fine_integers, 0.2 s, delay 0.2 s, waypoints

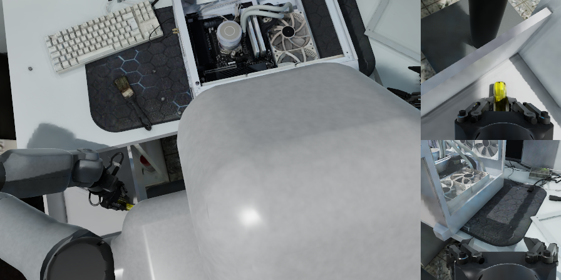R 300 -572 132, 70 40 -59, 50 -87 1, 89. L 173 273 -159, -33 -17 -93, -79 58 17, 23. Camera 17 29 1056, 25 -6 -97, -23 -97 0
30012,-57231,13172,-25265,-6841,-12917,8940,17253,27345,-15936,12858,-24476,-34,2305

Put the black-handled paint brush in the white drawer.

30012,-57231,13171,-25265,-6841,-12917,8940,17137,27796,-16907,12824,-24475,-275,4094
